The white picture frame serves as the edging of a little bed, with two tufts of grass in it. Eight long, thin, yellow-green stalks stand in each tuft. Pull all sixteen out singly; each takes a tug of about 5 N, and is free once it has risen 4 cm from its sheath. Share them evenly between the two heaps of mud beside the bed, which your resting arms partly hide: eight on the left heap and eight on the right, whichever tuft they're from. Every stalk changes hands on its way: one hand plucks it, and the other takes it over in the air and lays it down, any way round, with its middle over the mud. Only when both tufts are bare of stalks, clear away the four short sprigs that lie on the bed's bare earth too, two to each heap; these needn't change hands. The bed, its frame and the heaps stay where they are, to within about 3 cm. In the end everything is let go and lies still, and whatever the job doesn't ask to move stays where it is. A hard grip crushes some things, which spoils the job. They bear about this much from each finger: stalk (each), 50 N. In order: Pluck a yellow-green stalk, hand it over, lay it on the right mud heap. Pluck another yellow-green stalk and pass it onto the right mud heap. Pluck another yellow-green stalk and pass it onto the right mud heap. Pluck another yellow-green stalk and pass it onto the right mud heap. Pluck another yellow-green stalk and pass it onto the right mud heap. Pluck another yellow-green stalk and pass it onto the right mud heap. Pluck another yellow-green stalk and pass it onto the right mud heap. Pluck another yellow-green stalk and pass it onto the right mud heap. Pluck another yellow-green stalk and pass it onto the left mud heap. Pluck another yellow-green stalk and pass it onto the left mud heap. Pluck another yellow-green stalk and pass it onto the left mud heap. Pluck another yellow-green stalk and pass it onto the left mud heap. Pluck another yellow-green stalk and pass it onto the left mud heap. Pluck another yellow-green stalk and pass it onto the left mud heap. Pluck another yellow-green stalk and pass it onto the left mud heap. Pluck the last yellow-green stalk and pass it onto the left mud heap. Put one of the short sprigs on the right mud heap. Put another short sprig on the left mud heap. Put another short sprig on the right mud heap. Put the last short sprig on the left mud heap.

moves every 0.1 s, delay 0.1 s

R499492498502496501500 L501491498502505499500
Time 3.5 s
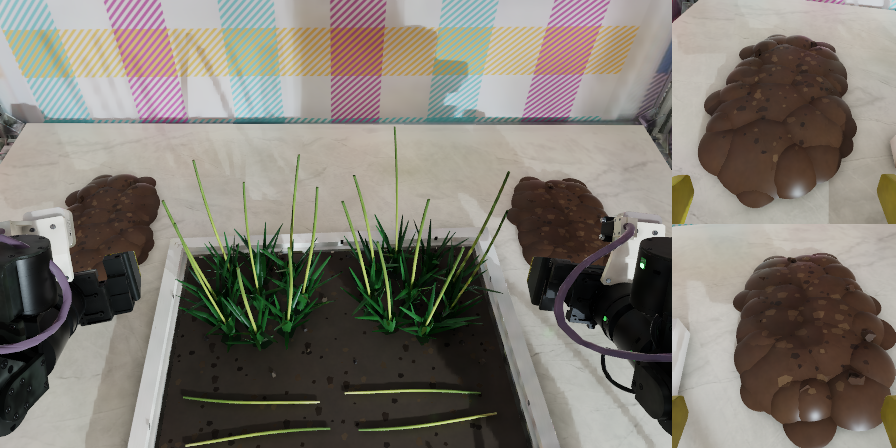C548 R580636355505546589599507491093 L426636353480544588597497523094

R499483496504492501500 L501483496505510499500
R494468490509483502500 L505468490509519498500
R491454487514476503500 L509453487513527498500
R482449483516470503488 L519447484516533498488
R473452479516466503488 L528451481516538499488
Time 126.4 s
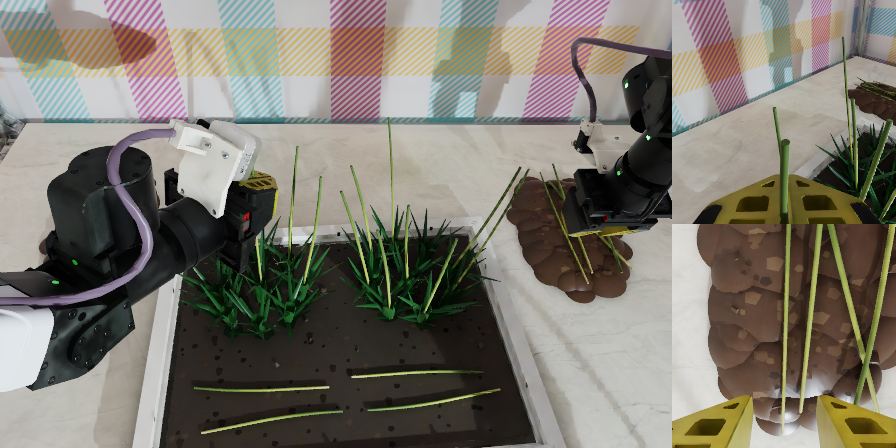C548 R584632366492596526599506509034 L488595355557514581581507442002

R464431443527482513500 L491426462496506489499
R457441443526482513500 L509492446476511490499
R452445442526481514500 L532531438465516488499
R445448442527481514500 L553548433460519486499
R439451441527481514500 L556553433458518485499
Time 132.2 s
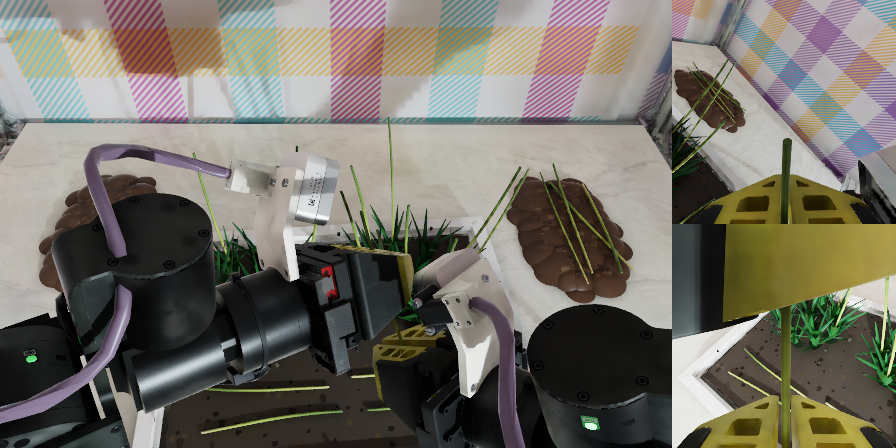C548 R512599303434541563573514567003 L519582313585514551549442435002

hold
hold
hold
R500499499500500501496
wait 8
L500500500500500500525
L500500500500500500525
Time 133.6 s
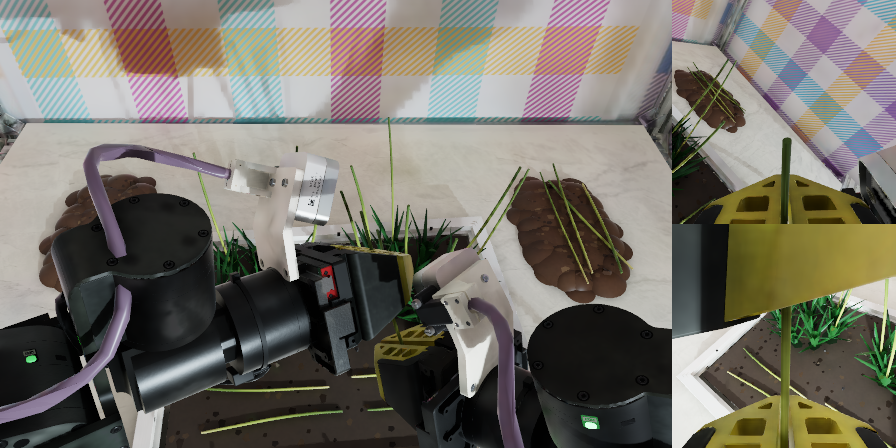C548 R512599303434541563572514568002 L519582313585514551549442435008

L500500500500500500517
hold
hold
hold
R512500508498502498499 L493500498501498501512
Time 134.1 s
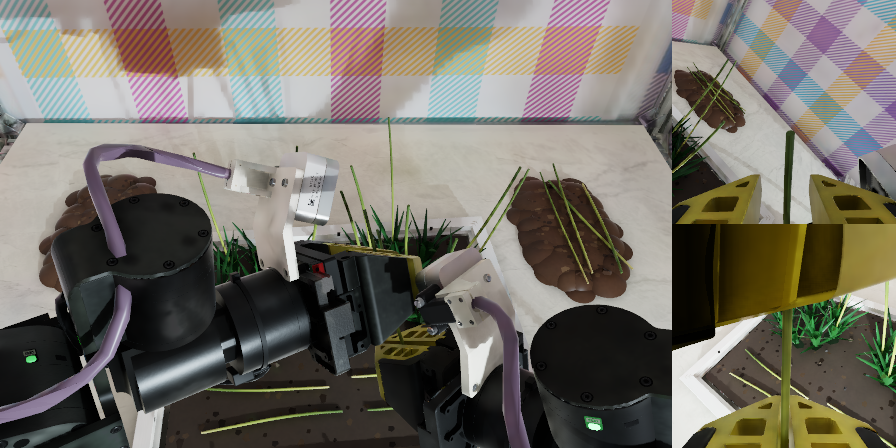C548 R512599303433541563572515567002 L519582313585514551549442435024

R525500515496504496499 L486499496502497502512
R546497526491506493499 L473505504503493505507
R560496530487506490499 L463512513504490507500
R566491530484504489499 L456525525503488510500
R564490524481501489499 L453535535502486513500
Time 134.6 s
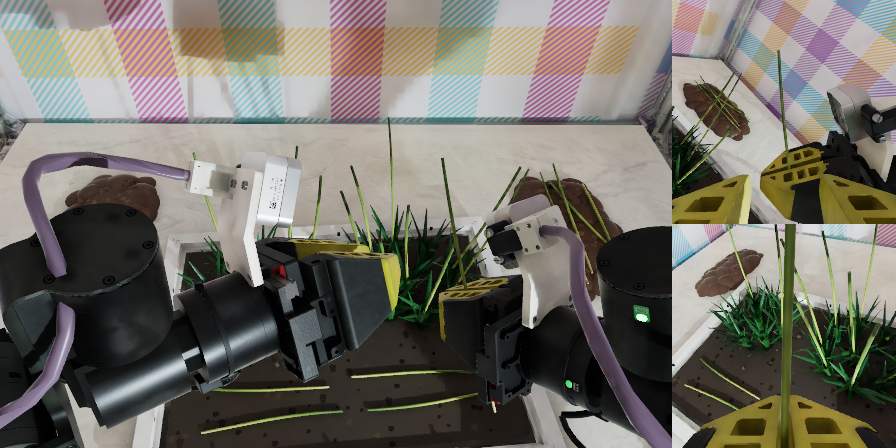C548 R533595319448547571585518550002 L510581314581510558553447434035

R560495520479498489499 L453537537502487513500
R557501519476496489499 L455535534502489513500
R555510521474496489499 L457532530503491511500
R554511522474497491499 L459526529504492510500
R548518527475499492499 L460523529505492509500
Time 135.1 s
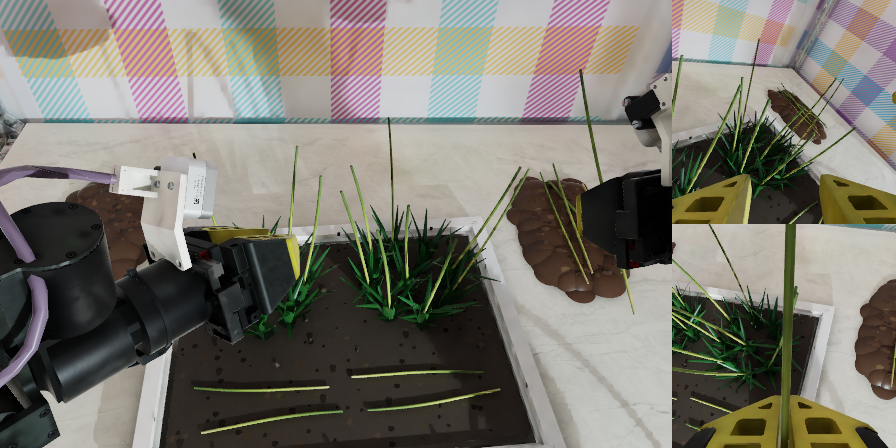C548 R560591336464566566593516534002 L492593328566519572572457446035

R546522532475501492499 L461519530506493508500
R537536538475503492499 L462520531506493508500
R534546542475506492499 L462524532506493508500
R527557542476508491499 L465525533506493508500
R524561543477510490499 L468522534506493508500
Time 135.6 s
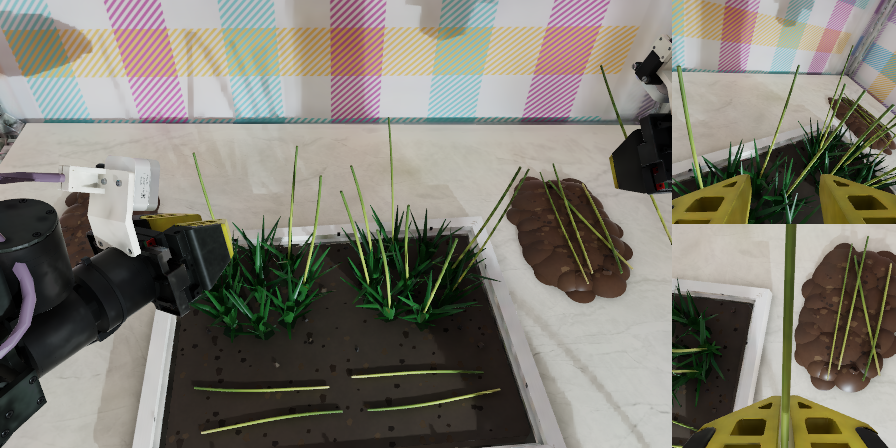C548 R578604359477585547596514522002 L472603342550521584585470457035

R521564543478511489499 L478516534507494507500
R519566544479512489499 L486511534507494506500
R513567535479512490499 L495505529506495504500
R511568524479512490499 L499498527506495503500
R508558508481511492499 L498488522507495501500
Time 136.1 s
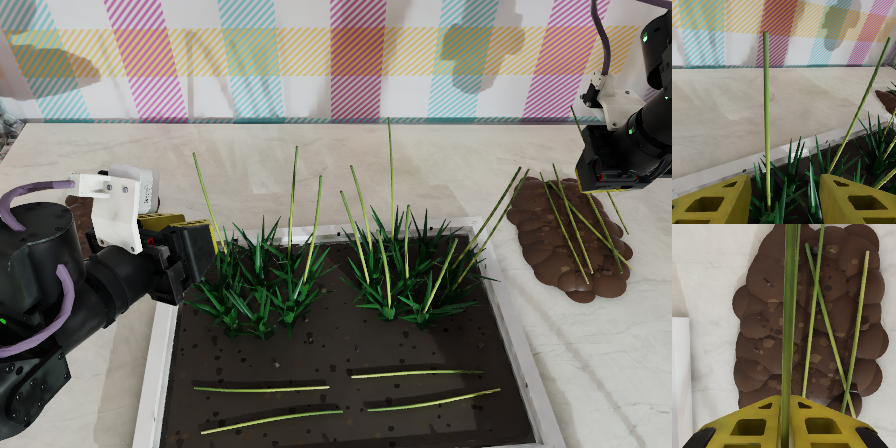C548 R584627378490594533599507508002 L467613351544524587589478461035

R506548497484509493499 L498485518507496500500
R504530490487506495499 L497488513505497500500
R503518491490504496499 L498492511503498500500
R502513491491502497499 L499494510
R501512491492501498499 L499495510
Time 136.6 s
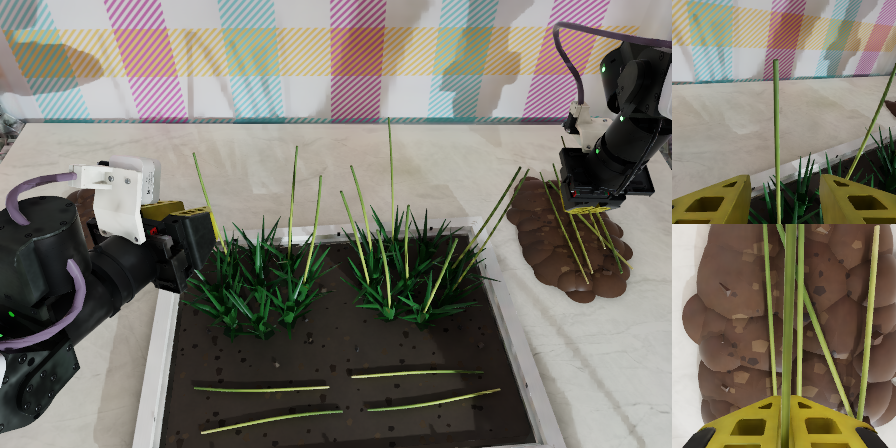C548 R585638382498597525600502499002 L466610355541519589591481462035

R501514490491501499499 L499496508
R500514490491500499499 L498498504
R500513489491500499499
R499509488493500499499
R499504490495500500499
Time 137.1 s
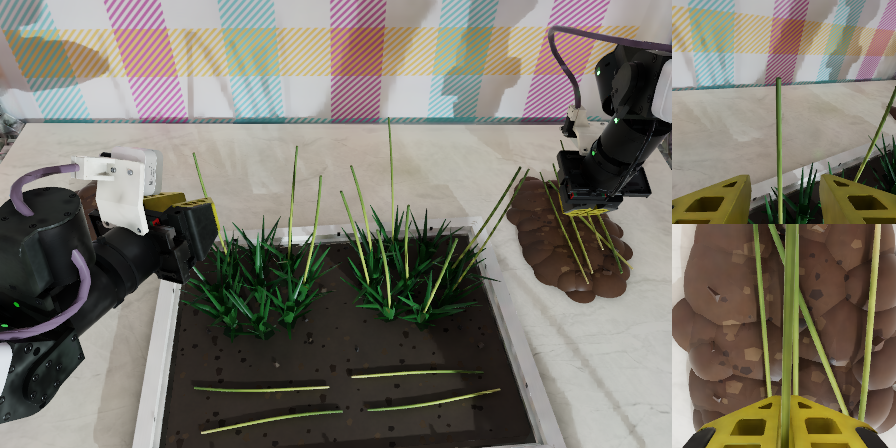C548 R586641382499598522600501499002 L466609356541518590591481463035

R500501494
R500500496
hold
hold
hold
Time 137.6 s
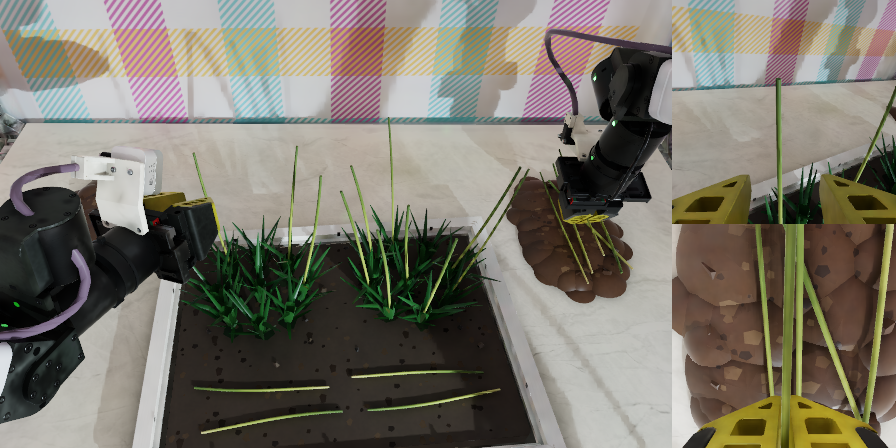C548 R585642380499598518600501499002 L466609356541518590591481463035

hold
L502502506
L504502511
L506503516
L506502517
R500503500 L507501517
R500507500 L507501517
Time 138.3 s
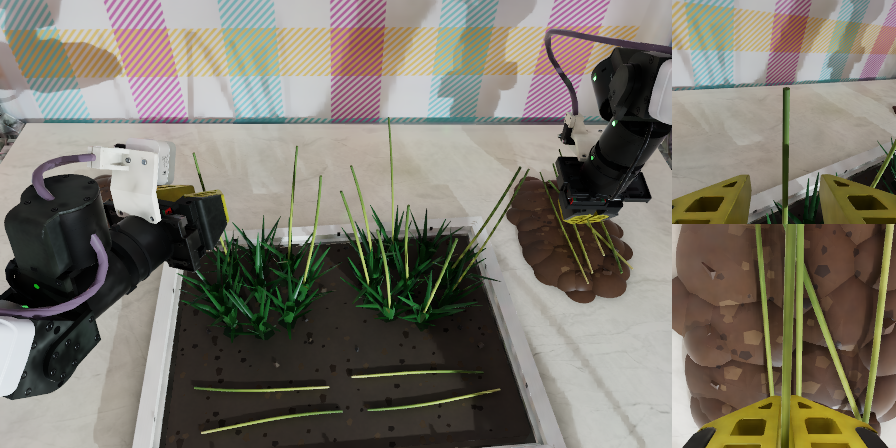C548 R585642380499598518600501499002 L468611362540520589591481463035

R500511500 L506500514
R500516499 L505500511
R500516501 L504499506501500500491
R500515503 L503499503501500500491
R499513504 L502499500501500500482
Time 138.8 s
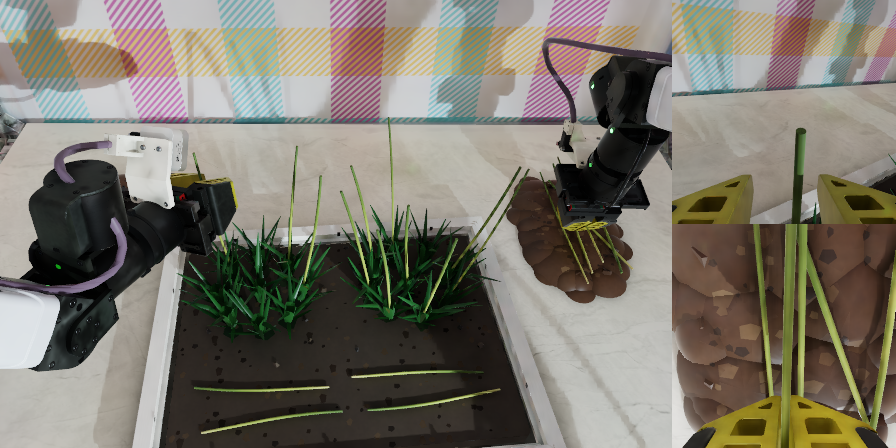C548 R585644378499599517600501499002 L470612367540519590591481463028

R500511504 L502500499500500500482
R500510503 L502501499500501500485
R500510502 L503501499500501500492
R499510502 L503501499
R499509502 L502501499
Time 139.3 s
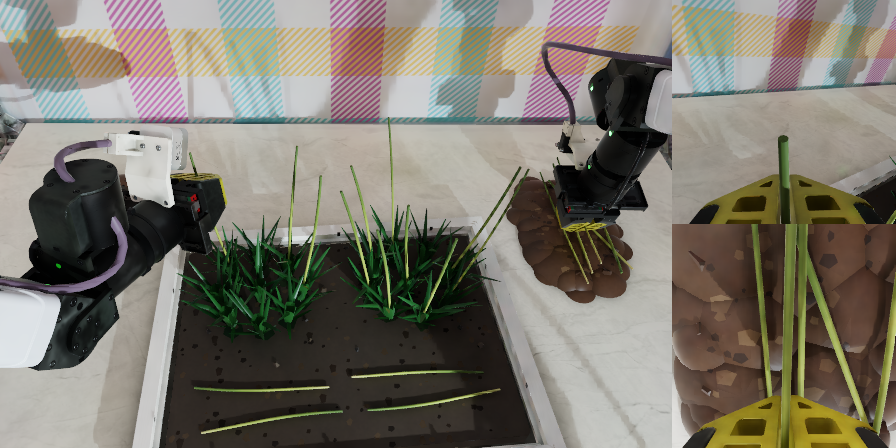C548 R585645379499598518600501499002 L469612367540519590591481464003

R500508502
R500506501
R500505501500500500519 L501501499500500500496
R500505500499500500519
R500505500499500500514
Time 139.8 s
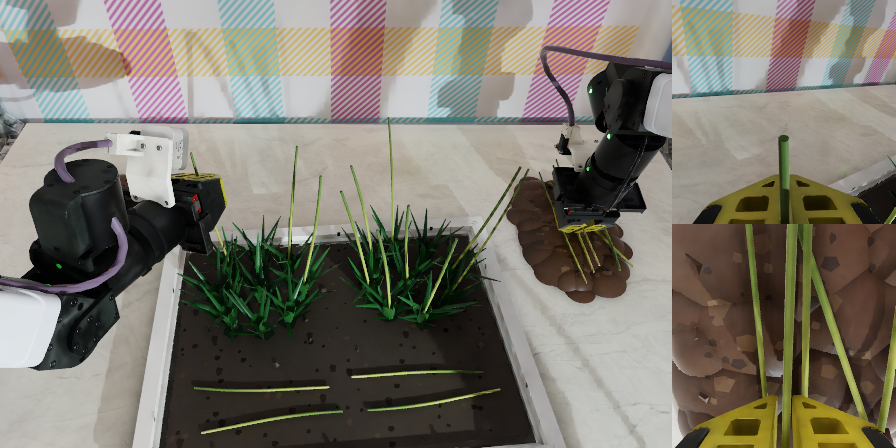C548 R585645379499598519600502499018 L470611367540519590591481463001

R501505499
R501505499
R501505499
R500490498502498501500 L498482503507499498500
R499475497505495502500 L497463505513498496500
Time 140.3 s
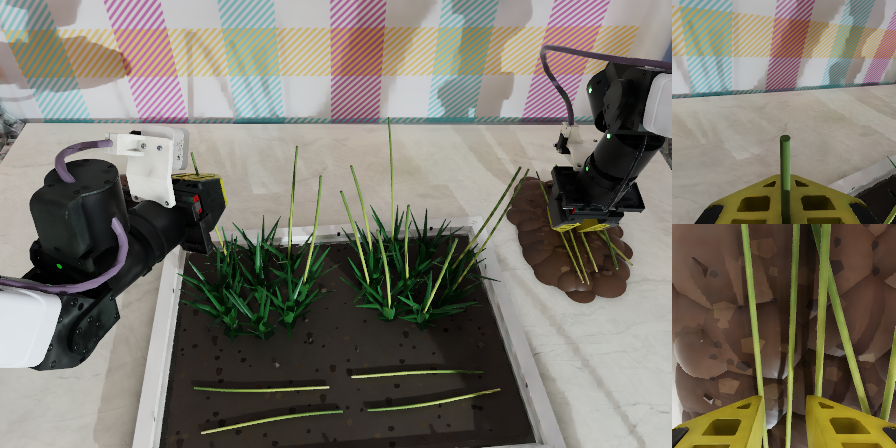C548 R585645379499598519600502499019 L470611367540518590591481463001

R493452485511491505500 L495442509516498496500
R488428472517486508500 L494420511518498495500
R479414453521484511521 L492401514518498495500
R473403448527483512520 L489383515518498495500
R467407445531483513510 L497379501518501492500
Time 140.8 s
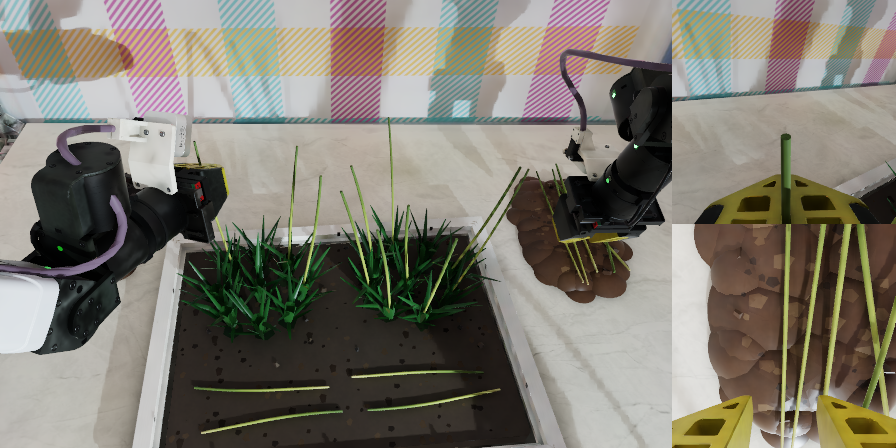C548 R582636366491597524599507508034 L470605370540518590591481463001

R464417443530482513500 L509399482511505492500
R460427442529482513500 L527459459496510493500
R456432440528481513500 L541500450485514494500
R450436438528481513500 L550517442481517493500
R445439436528480513500 L549522436480518492500
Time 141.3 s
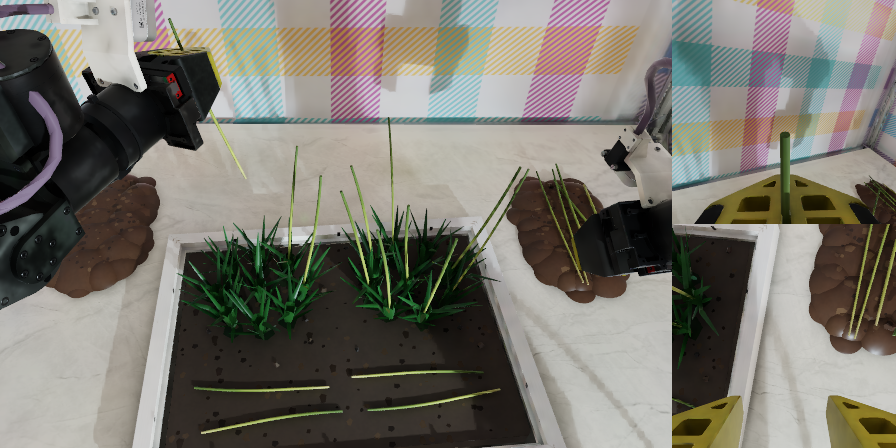C548 R569612338472583549594515529039 L480570361550497587584478451001

R440445434527480513500 L548525431480517491500
R439451433526482514500 L550526429480517491500
R438457432524484514500 L551527428480517491500
R440461435523486515500 L549527429480517491500
R448463443522491514500 L545525433481515491500
